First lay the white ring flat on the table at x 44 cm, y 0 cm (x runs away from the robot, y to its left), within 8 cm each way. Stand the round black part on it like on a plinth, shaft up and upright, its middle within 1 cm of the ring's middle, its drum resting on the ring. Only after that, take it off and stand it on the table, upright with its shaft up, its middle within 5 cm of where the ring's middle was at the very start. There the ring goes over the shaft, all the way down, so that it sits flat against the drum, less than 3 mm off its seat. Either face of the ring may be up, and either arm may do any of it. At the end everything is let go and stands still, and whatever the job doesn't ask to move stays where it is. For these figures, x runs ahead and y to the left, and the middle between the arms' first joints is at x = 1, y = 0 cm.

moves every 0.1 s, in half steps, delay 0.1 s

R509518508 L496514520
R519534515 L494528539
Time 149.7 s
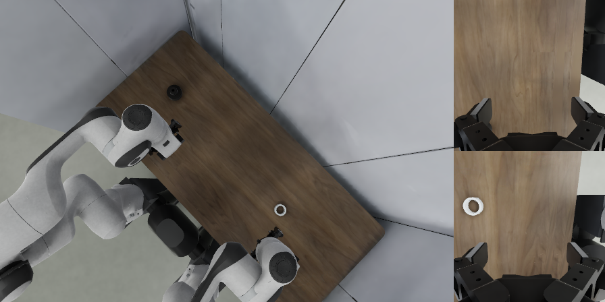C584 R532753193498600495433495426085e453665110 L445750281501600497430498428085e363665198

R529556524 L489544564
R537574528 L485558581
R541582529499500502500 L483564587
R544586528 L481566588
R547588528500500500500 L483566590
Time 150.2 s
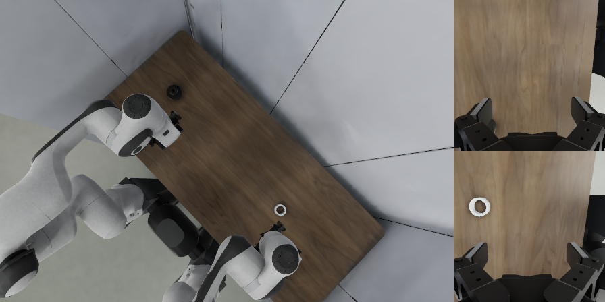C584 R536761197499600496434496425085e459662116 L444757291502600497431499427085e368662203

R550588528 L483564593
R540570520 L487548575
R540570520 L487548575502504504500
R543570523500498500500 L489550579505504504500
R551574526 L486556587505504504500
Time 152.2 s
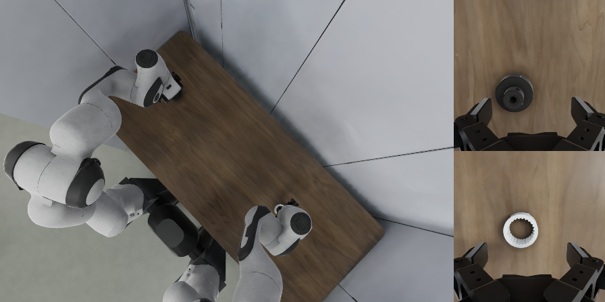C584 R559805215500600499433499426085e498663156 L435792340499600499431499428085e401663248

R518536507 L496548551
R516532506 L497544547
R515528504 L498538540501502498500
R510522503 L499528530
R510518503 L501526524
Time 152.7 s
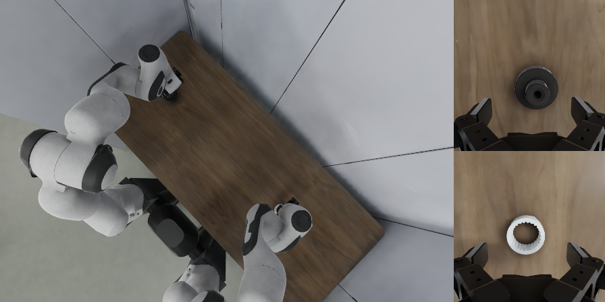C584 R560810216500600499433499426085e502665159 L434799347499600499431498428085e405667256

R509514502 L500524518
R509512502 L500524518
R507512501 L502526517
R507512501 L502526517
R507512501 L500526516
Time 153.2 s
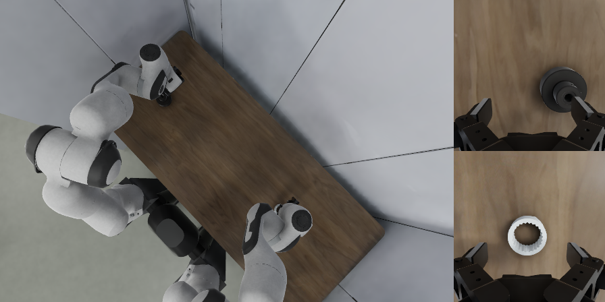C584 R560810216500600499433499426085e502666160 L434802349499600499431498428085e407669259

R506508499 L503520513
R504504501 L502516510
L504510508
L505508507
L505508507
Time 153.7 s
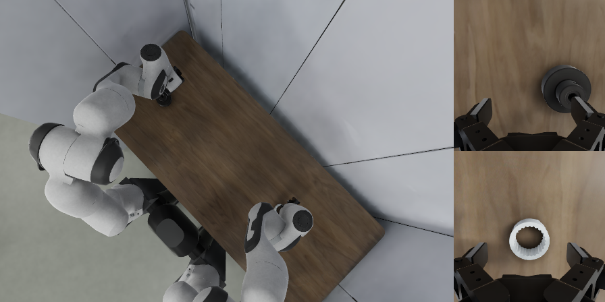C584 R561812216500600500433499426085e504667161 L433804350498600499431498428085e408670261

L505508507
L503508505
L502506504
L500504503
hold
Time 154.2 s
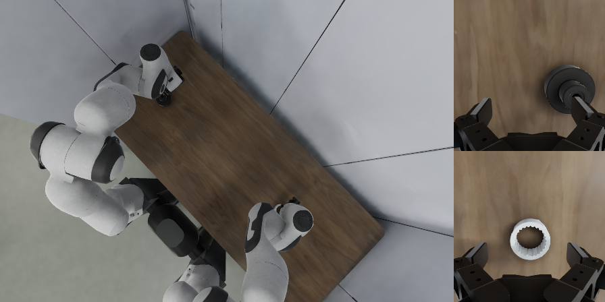C584 R562812216500600500433499426085e504667161 L434805351500600499430499428085e408670262

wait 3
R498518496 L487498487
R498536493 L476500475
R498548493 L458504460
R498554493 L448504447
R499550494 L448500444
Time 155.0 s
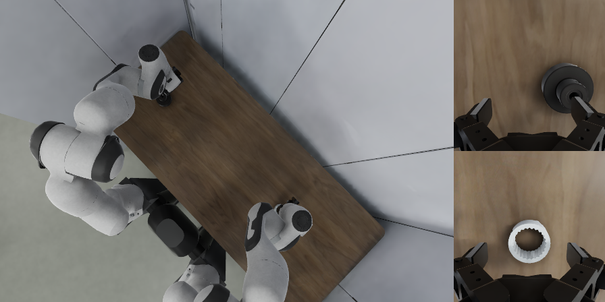C584 R561815216500600500433500426085e505668162 L431806350500600499430499428085e408671262

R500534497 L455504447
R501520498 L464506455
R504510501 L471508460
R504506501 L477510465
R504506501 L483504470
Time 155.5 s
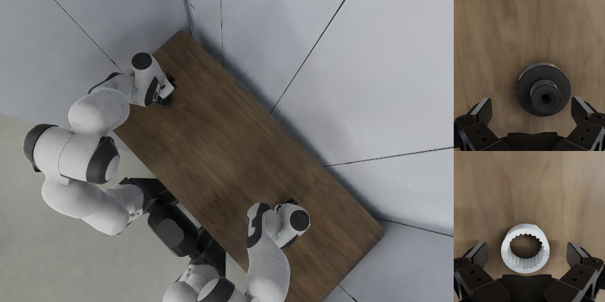C584 R561819215499600499433499426085e507670165 L425809344500600499430499428085e405669260

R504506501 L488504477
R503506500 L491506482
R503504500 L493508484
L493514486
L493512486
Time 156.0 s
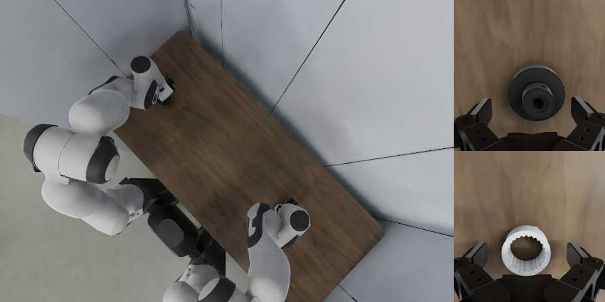C584 R561820215500600500433499426085e508670165 L424811343500600499430499428085e405669260

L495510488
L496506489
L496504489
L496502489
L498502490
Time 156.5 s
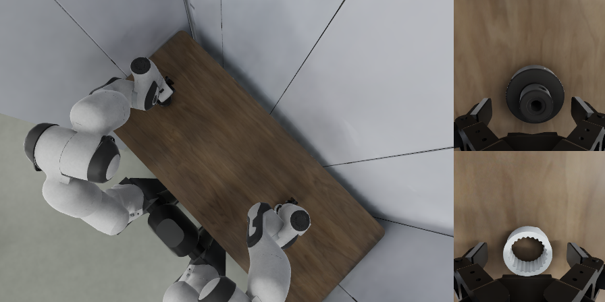C584 R562820215500600500433500426085e508670165 L424812342500600499430499428085e406670261

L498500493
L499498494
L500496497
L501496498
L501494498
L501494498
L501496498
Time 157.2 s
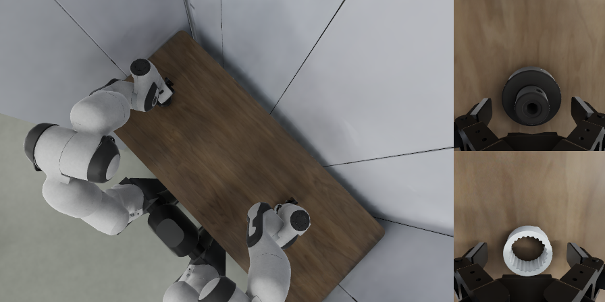C584 R561820215500600500433500426085e508670165 L423813341500600499430499428085e406669261

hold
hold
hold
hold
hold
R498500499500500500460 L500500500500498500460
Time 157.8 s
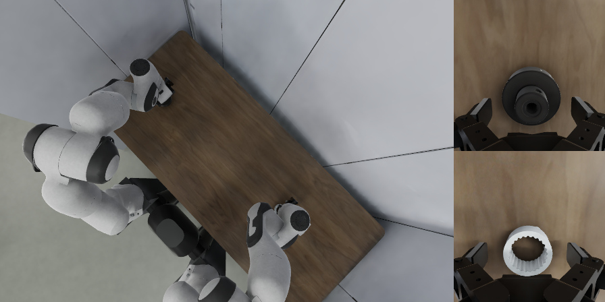C584 R561820215500600500433500426085e508670165 L423813341500600500430500428085e405669260

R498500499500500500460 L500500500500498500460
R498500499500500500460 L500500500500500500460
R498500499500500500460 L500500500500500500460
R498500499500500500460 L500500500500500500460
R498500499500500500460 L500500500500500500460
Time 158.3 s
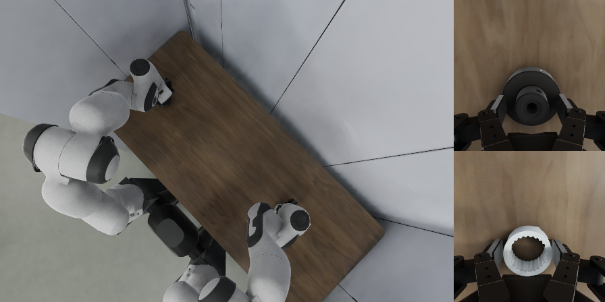C584 R561820215500600500433500426050e508670165 L423813341500600500430500428050e405669260

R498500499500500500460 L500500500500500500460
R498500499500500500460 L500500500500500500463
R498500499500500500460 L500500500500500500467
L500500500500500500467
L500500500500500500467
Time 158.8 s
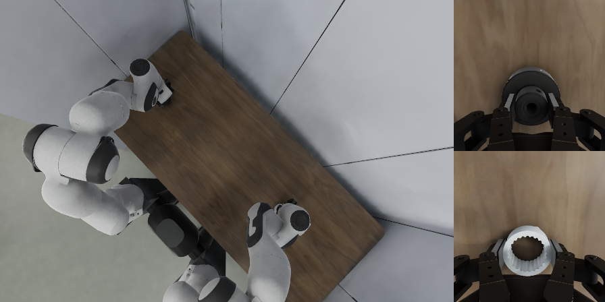C584 R561820215500600500433500426047e508670165 L423813341500600500430500428033e405669260

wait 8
R497478500 L504478495
R496456502 L508456491
R476442516 L527448470
R457432530 L542446449
R444432537 L548452436
R430444544 L552464424
R422458547 L552472421
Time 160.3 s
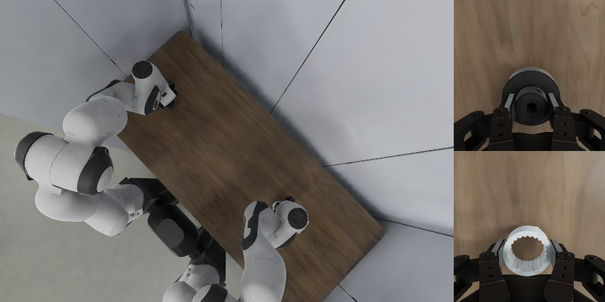C584 R557813219500600501434500424047e503667162 L430806336502600500430502429033e403665254

R420468550 L553478420
R439476536 L538482438
R442482535 L537484440
R441484537 L540484439
R433484543 L549484431501496506490
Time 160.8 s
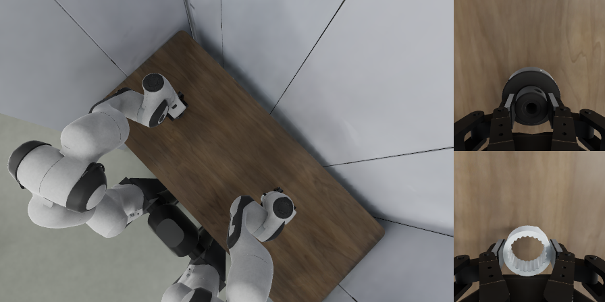C584 R544810228499600501435500424047e498665162 L441803323502600500430501429033e402662246

R447484536 L537486445
R444484539 L542486443
R443486541 L543486442
R438486547495502496490 L549486434
R451486540495502496490 L539488447
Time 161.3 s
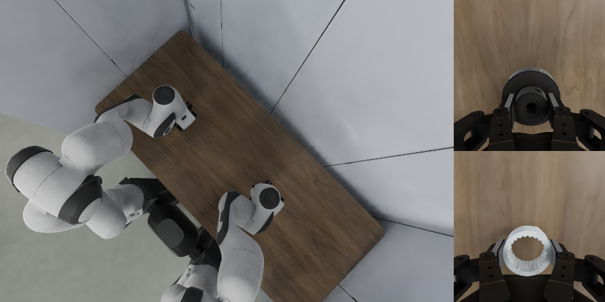C584 R532810236498600502434500425047e495665164 L450802312502600499430501428033e401661241

R447486545 L538488448
R446488549495504496490 L537488452
R440492557495504496490 L540488448
R432500563 L538492451
R431508565 L533494457
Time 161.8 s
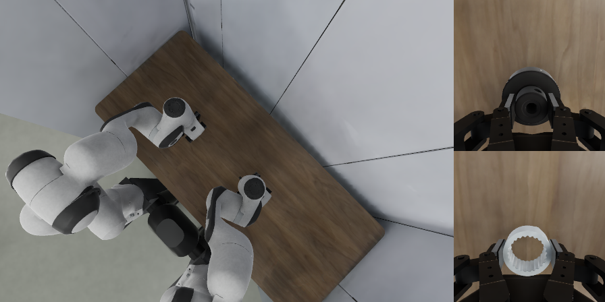C584 R519809243499600502434500425047e492665166 L460801302502600499430501428033e401660238

R444514558 L523496469
R458522551 L510496485
R470528543 L501496496
R479526537 L496496502
R489530532 L495496503
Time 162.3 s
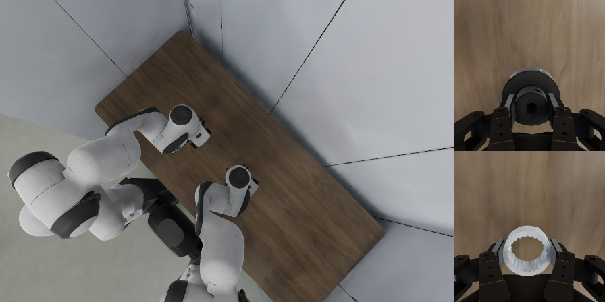C584 R508812251498600501434499425047e490667171 L464801297502600499430500428033e402660236

R494528529 L496496502
R498526527 L497496500
R502520525 L497496500
R505518525
R507518524
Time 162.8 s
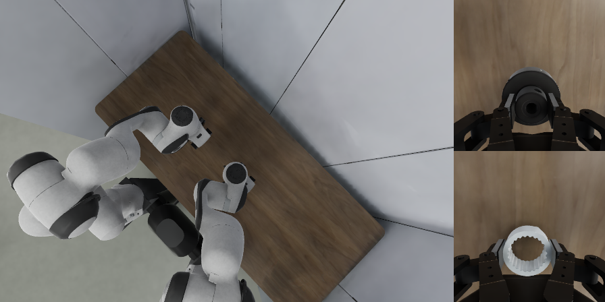C584 R505816252498600499434498425047e491670175 L463800297500600500431500428033e401660236

R508518522502502494490
R509518520502502494490
R509518520
R509514520
R509508520
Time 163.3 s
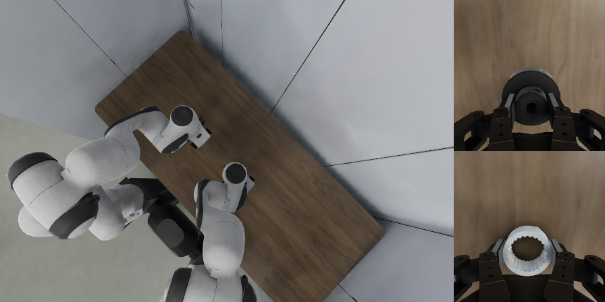C584 R505819252498600499434498425047e492671177 L463800297500600500431500428033e401660236

R511504522502502494490
R512502520502502494490
R512502520502502494490
R510502519
R507504516
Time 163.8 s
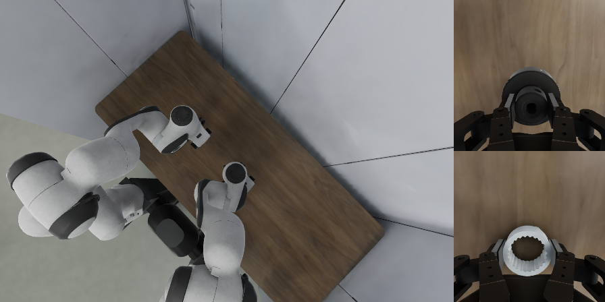C584 R505819253498600500434499425047e492672178 L463800297500600500431500428033e401660236

R504504511
R502504507
hold
hold
hold
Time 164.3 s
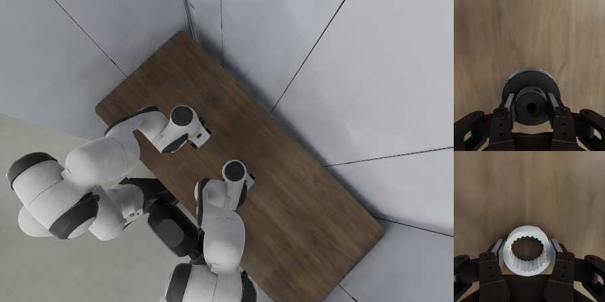C584 R506820255500600500433500425047e492672179 L463800297500600500431500428033e401660236

hold
hold
R500498497499500502534
R500498497499500502534
R500498497499500502534
R500498497499500502526
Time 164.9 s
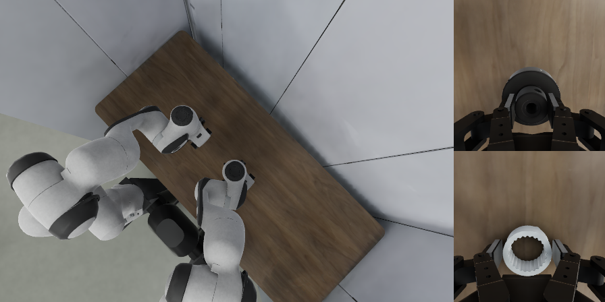C584 R506820255500600500433500425059e492672179 L463800297500600500431500428033e401660236

R500498497499500502517
R500498497499500502508
hold
hold
hold
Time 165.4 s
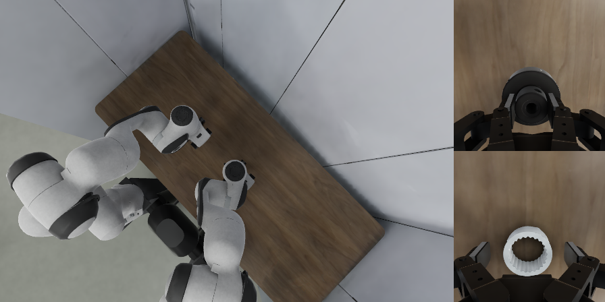C584 R506820255500600500433500426080e492672179 L463800297500600500431500428033e401660236

R497498497
R496498499
hold
hold
R500476500
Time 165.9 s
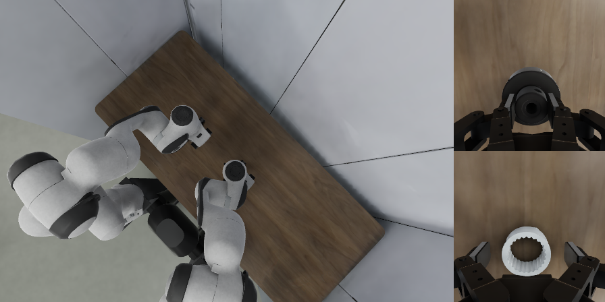C584 R506820255500600500433500426080e492672179 L463800297500600500431500428033e401660236

R501454498
R507428488 L512500489
R512406476 L522500479
R514406470 L527500473
R521416447 L539500462
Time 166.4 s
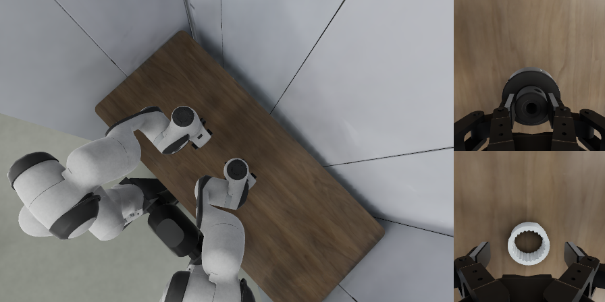C584 R507812255499600499433498426080e491669174 L464800296500600500430500429033e402660236

R524428427 L548500451
R527438414 L555500447
R532450402 L561500439
R536458397 L565500437
R535464394 L566502435
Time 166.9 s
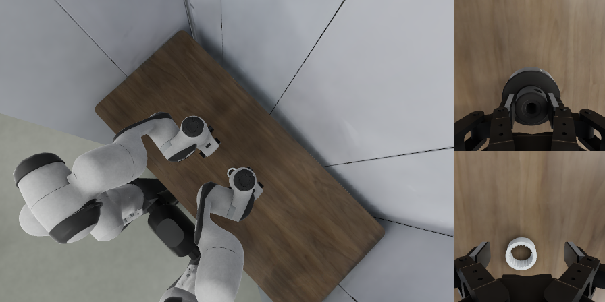C584 R513801245499600499433498426080e487663161 L473800287500600500429500430033e404660235

R538470391 L568502434
R539474393 L568502434
R538476394 L566502435
R537476396 L561504442
R537476396 L556504448
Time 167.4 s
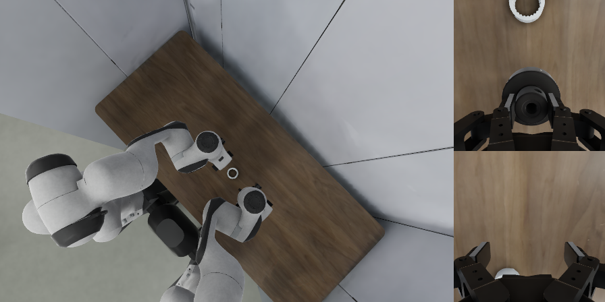C584 R521797229499600499433498426080e483659149 L485800275500600500429500430033e408661233

R536476397 L549504453
R534478399 L541506463
R534478399 L533506470
R534478399 L526508475
R534478399 L517506483
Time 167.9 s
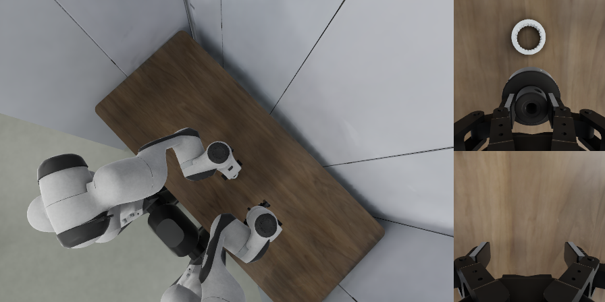C584 R529794212498600499433498426080e478658138 L494800267500600500429500429033e412662233

R536478397 L512504489
R536480397502498494500 L506502492
R536480397502498494500 L504500495
R536482397 L504500495
R536482400 L502500494
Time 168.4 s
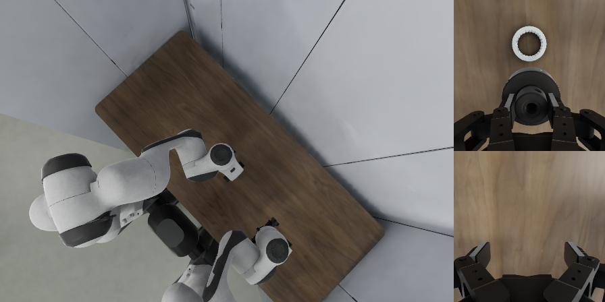C584 R537791195498600500432498426080e473658128 L495801266500600500429500429033e413662234

R535482402 L501500496
R535482402
R533484403
R532486405
R532488405 L499500504
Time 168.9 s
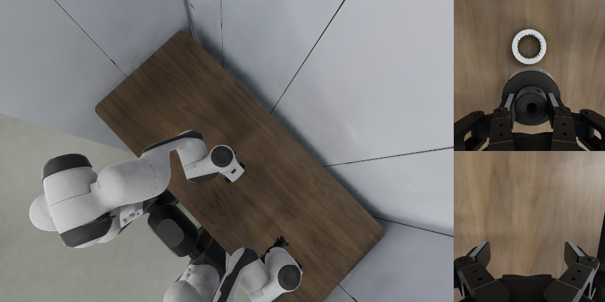C584 R545788178499600500432499426080e467659121 L496801265500600500431500428033e413662233

R530490411
R519492433
R516498443
R512500451
R513504453
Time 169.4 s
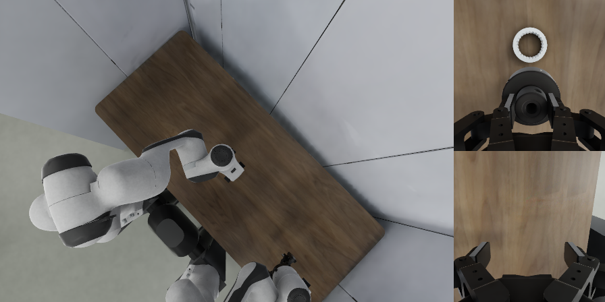C584 R551786165499600500432500427080e463660118 L495801266500600500431500428033e413662234

R513504456
R511504462
R509502471
R506506477
R507510479
